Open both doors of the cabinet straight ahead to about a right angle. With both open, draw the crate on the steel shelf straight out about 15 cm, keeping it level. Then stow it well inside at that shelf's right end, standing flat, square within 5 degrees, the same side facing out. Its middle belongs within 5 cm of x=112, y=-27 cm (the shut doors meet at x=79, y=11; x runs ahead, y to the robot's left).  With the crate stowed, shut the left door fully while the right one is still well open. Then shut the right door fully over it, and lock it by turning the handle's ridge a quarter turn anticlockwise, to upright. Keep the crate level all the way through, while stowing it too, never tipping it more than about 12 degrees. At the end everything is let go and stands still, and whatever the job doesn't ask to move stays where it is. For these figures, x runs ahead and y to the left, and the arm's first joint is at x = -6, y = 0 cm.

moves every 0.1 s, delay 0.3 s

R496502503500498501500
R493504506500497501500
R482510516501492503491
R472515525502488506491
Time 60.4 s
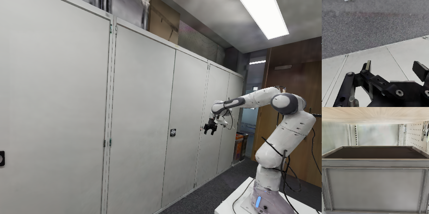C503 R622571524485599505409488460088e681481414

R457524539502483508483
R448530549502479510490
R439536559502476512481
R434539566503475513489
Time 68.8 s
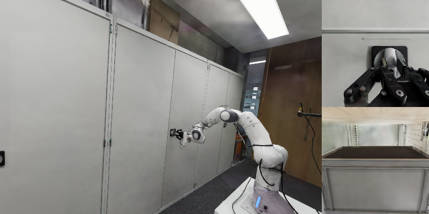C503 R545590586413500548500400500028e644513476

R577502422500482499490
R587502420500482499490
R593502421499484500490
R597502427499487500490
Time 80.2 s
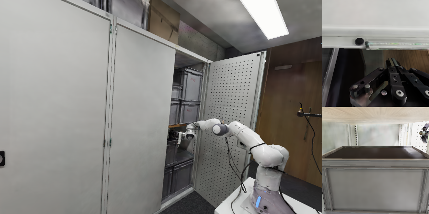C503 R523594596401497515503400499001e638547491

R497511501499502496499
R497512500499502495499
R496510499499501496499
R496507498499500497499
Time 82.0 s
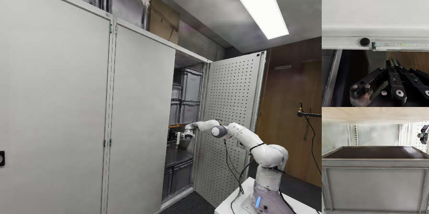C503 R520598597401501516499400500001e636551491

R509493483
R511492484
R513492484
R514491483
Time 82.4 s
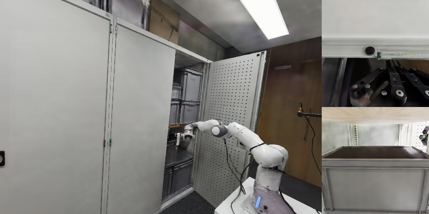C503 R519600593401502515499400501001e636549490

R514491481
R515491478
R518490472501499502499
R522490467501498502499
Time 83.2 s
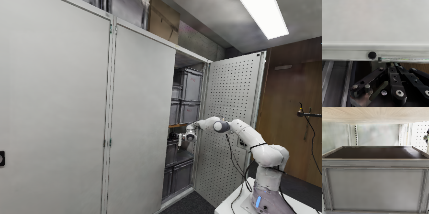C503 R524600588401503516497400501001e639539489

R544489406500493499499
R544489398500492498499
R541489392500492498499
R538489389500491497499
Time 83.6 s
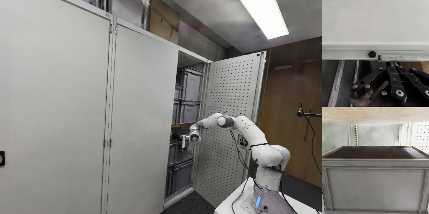C503 R533600577401503512497400502001e645527487

R534489388500490496499
R532488389500490496499
R529488390500489495499
R527488392500489494499
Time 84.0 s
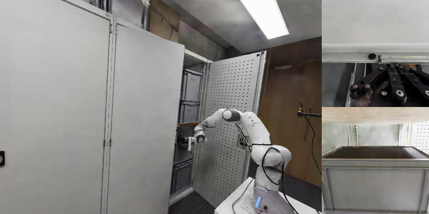C503 R542601554400507505494400504001e650512480

R500500500500500500499
R500500500
R500497507
R500497505
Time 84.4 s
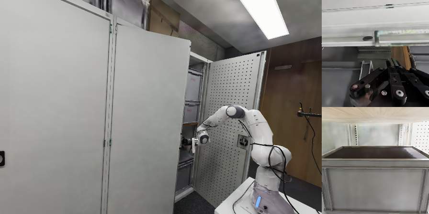C503 R545601539401510499490401505001e652505474

hold
R499499498
R500499497
R500499497
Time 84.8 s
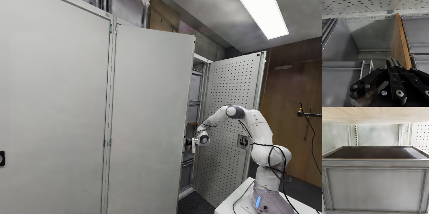C503 R545601541400510499490401505001e652505474

R500499497
R500499497
R500499497
R500499497
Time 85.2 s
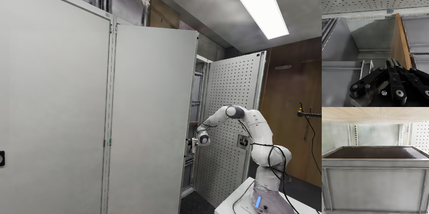C503 R545601541400510499490401505001e652506474

R500499497
R500499497
R501499498
R501499499
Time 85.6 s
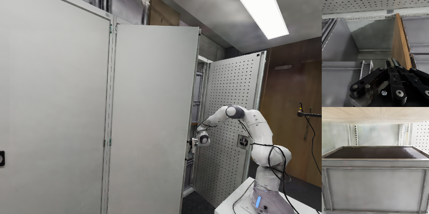C503 R545601541400510499490401505001e652506474

R502499499
R501498500
R501498500
R501498500
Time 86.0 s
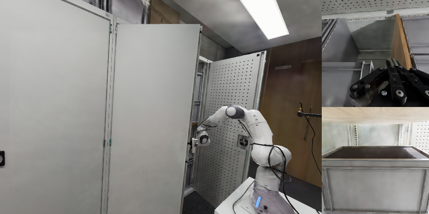C503 R544601540400510499490401506001e652506474

R501498500
R501498500
R501498500
R501498500
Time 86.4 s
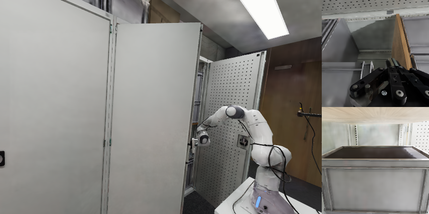C503 R544601540400510499490401506001e652505474

hold
hold
hold
hold
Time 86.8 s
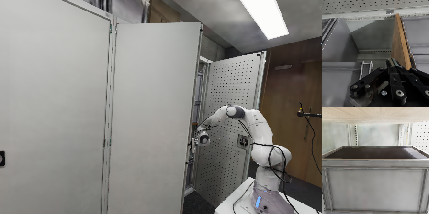C503 R545600540400510499490401505001e652505474

hold
R502500495
R503499489500499500499
R506498478500498499499
R508496470500497499499
R511494455500495498499
R513493442499493498499
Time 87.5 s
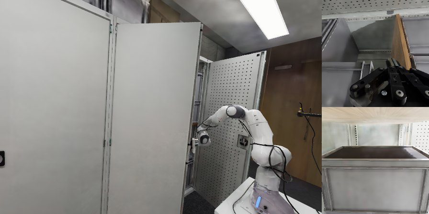C503 R545601539401510499490401505001e652504473

R513491427499491496499
R513490417498489495499
R511490412498487493499
R509490411498485491499
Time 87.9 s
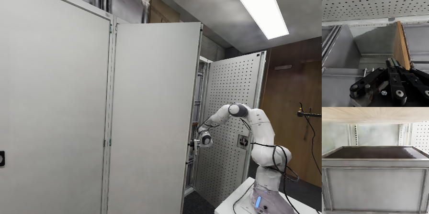C503 R547601527401512496487401505001e653500468

R506492414499485490499
R503494418498486489499
R502496429499487489499
R501498438500489489499
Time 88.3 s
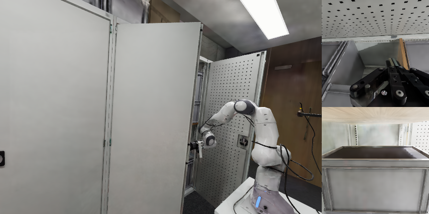C503 R549600503403518485481402505001e655492457

R501497454500491491499
R500497466500493492499
R500497477500495494499
R499498484500496495499
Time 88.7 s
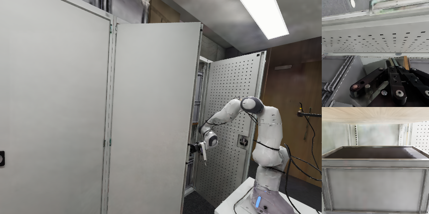C503 R549599482407525473473404502001e655487446

R499498488500496495499
R498498489500496495499
R497497489500496496499
R496497488500496496499
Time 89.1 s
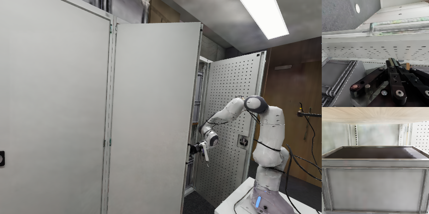C503 R549599475409528470470405500001e656486441

R496497488500496496499
R496497488500496496499
R497497488500496496499
R497497488500497496499
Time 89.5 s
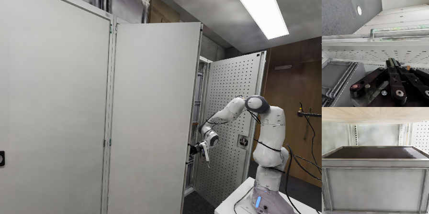C503 R549599472410530468469405498001e656485440

R497497488500497495499
R496496488501496495499
R495496488501496496499
R495495488501496496499
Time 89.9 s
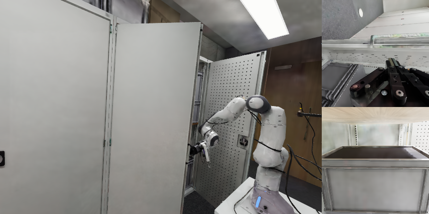C503 R549599469411531466468405497001e656485438

R496496487501496496499
R496496486501496496499
R495496483501495495499
R495495479502494495499
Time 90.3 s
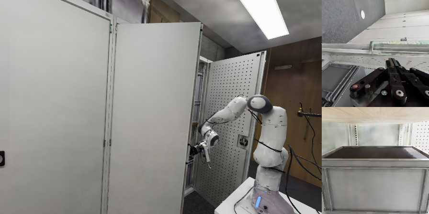C503 R548599466412533464467406495001e656484436

R493495471503491494499
R492494462504489494499
R489492451506487494499
R487491443508485494499
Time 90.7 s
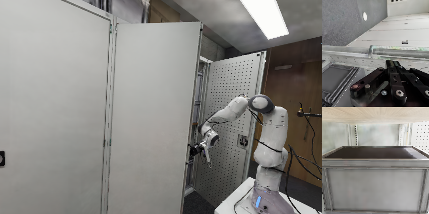C503 R548599463414535463465407492001e657484434

R484489435509484493499
R481487431510484493499
R478486430509485493499
R475485431508487493499
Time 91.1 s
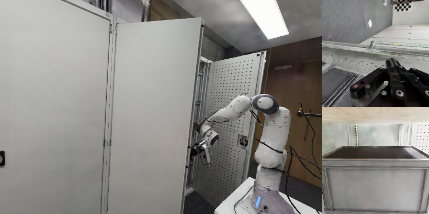C503 R545599451420541456464409481001e657483429

R471485435507490494499
R467485439506492494499
R464485443505494494499
R461484445504495494499
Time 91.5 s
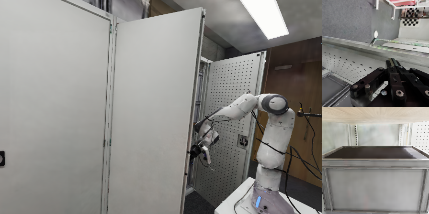C503 R541597430430549449462413468001e658482421

R458484447503496495499
R456485449502497495499
R454487452501497495499
R452488453500498495499
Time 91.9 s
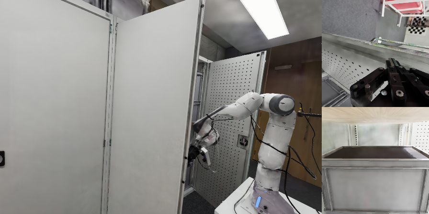C503 R534594413436557448460418460001e658482417

R450488456500498496499
R449488458499499496499
R449488460499499497499
R450488462499500497499
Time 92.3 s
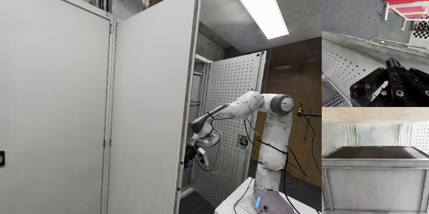C503 R526591399441562449458422455001e654483418

R451488465498501498499
R452489467498501498499
R454489470498502498499
R455490472498502498499
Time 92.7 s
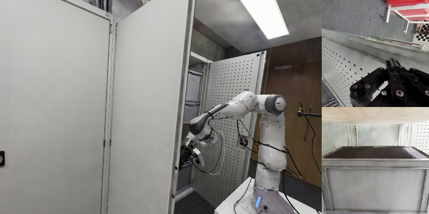C503 R516589388444565449456424452001e647486421

R463492481497502499499
R471495488497502499499
R478497496497502499499
R482498499
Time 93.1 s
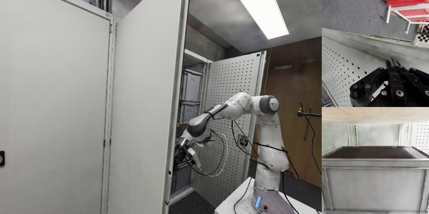C503 R508586380445567449455426451001e640488423

R484498499
R485497497
R488498497
R491499498
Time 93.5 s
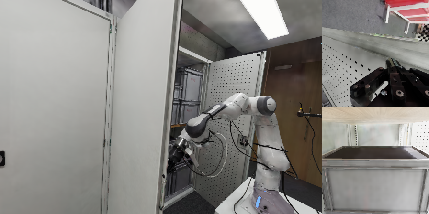C503 R505586379446566449454425452001e637490424

R495500499
hold
hold
hold
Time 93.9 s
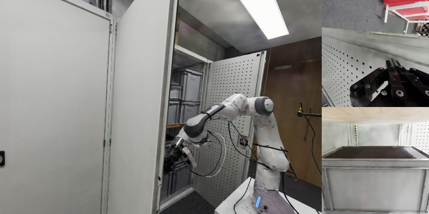C503 R502585378445566448453425454001e635491425

R502499501
R502500501
R502500501
R502500501
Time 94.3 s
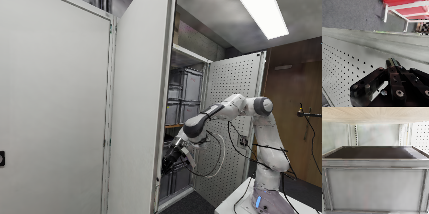C503 R501585378445566448453425454001e635491425

R502500501
R502500501
R502500501
R504501507501501500499
R505503513501503499499
R509508530502506497499
R513512546503510495499
R519517567504515493499
R524520582505518491499
R528521591505520490499
R529521595505521490499
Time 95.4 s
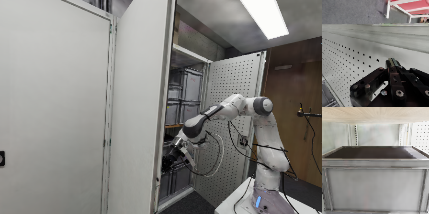C503 R501588386443568453449426456001e636491426

R530518596504522491514
R529515596503523492506
R528511595501524493510
R527508595501524494500
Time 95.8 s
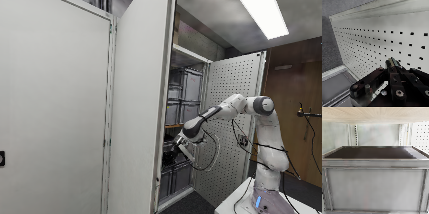C503 R506594414441575469434433464002e639489427

R526505595500525496514
R525504594500525497508
R524503594500525497514
R523503593499525497508
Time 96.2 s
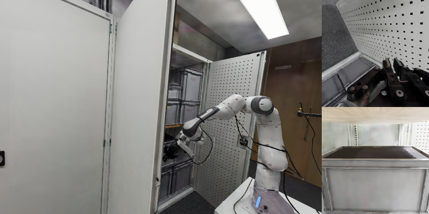C503 R513598445440579485424438481015e642488430

R522505593499525498514
R520507593499525498507
R516510594499524499510
R513512596499524500505
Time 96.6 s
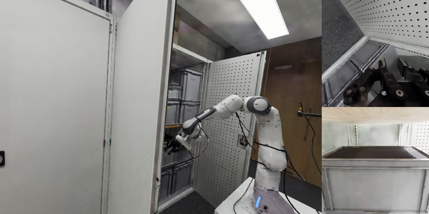C503 R520598475440580502420440502032e643488434

R510514597499524501508
R508516599500525501500
R507518600500525502505
R505519599501524502500
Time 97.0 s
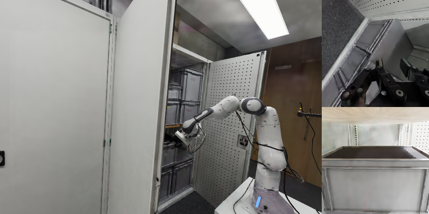C503 R528598504443580518422441522043e642490439

R504521599501524503500
R504522600502524503500
R503522600502524503500
R503523601502524503500
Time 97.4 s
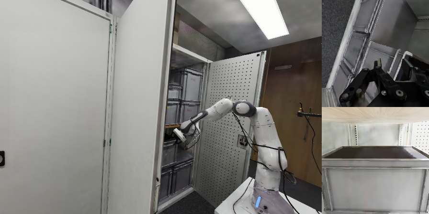C503 R534600533448579532432439541048e636495446

R501522590502521503500
R499522580502518502500
R496520559501512501500
R493518542500508500500
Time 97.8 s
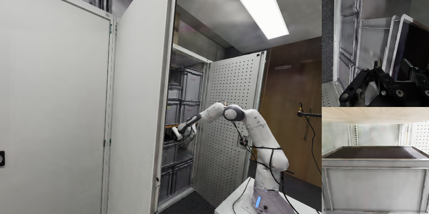C503 R539602562456577547447436555048e628505453

R492516523498504500500
R492513511
R494512504497500499500
R496512501497499499500
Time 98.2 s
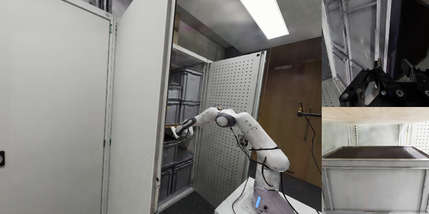C503 R541605580461574556457432560048e621515458

R498512500497499498500
R498513500496499498500
R499512501497499498500
R499508502
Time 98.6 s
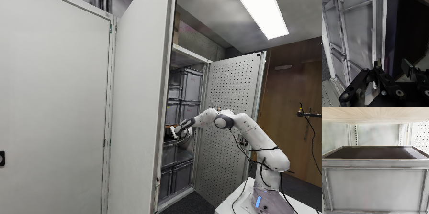C503 R540605582461573556458432560048e619517459

R499504501
hold
hold
hold
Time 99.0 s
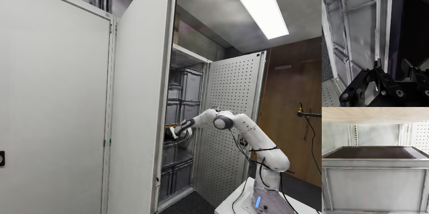C503 R539608582462575554456434561048e619519460

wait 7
R498505503
R495510507
R489520515
R483530523
R478535527
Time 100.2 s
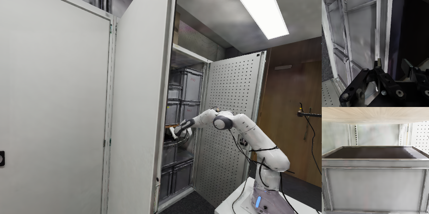C503 R539608582462575554456434561048e618520460

R476537529
R477532526
R479526522
R482519518
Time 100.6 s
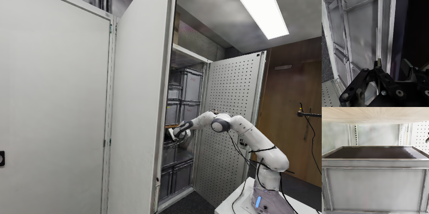C503 R537615586463576553456436562048e616526464

R484514515
R488509511
R491506508
R493504505
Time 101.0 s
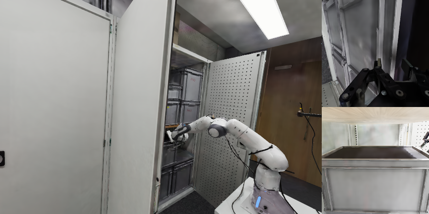C503 R533622591463576553456435562048e614536468

R494503503
R495502502
R496503502
R498502502
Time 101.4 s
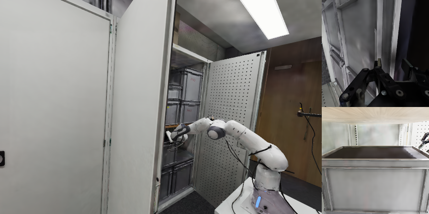C503 R532624593463576554456435562048e614540469

R499502501
hold
hold
hold
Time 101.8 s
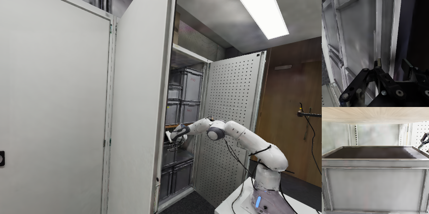C503 R531624594462575554456434561048e614541470

hold
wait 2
R501499499500500500460
R501499499500500500460
R501499499500500500460
